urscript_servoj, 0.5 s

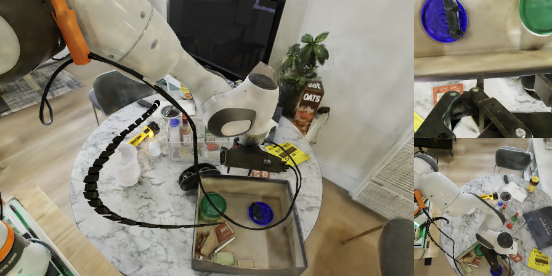R joints -23 31 -6 -107 10 138 -65, 562 -299 153, 1 4 -100, -49 87 3, 64. Camera 133 -465 742, 59 41 -70, 59 -81 3
servoj([-0.3942, 0.5356, -0.1109, -1.8656, 0.1729, 2.4045, -1.1359])
rq_move(71)

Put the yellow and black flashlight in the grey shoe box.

servoj([-0.0991, 0.3151, -0.1266, -2.1973, 0.0886, 2.5367, -0.6420])
